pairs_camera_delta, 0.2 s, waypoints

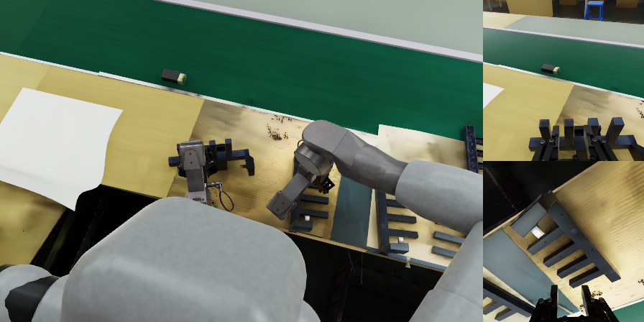R 183 55 1012, 15 31 94, -69 -65 32, 31. L -107 -22 983, -10 -68 73, 99 -10 5, 32. Camera 1025, 0 -45 -89

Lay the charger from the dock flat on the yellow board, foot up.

R: position x=+6 y=-2 z=+0 rotation rx=-0.6 ry=-0.2 rz=+2.1 grip=+1 | L: position x=+16 y=+5 z=+4 rotation rx=+0.4 ry=-0.4 rz=-0.4 grip=-1
